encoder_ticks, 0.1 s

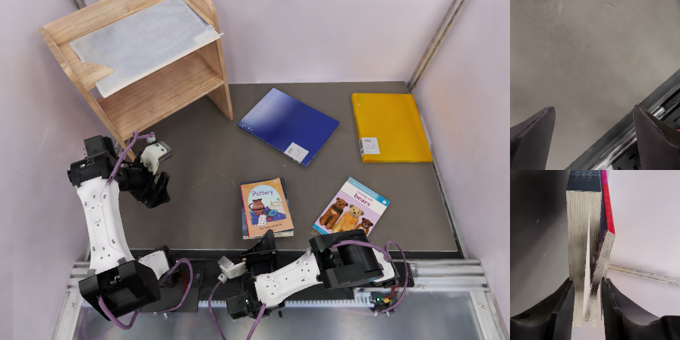R joints 103 119 70 -59 76 17, 93 9 96, 96 15 -25, 24 6 97, 22. L joints 22 62 66 -79 34 60, 194 309 198, 39 -44 -81, -68 -73 7, 63. Camera -166 12 954, 48 4 -87, 0 -100 -4
3225,3402,2848,1374,2915,2242,22,2299,2754,2795,1151,2438,2726,63

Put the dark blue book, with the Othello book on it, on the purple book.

3225,3402,2848,1375,2915,2242,0,2320,2759,2815,1165,2464,2752,63
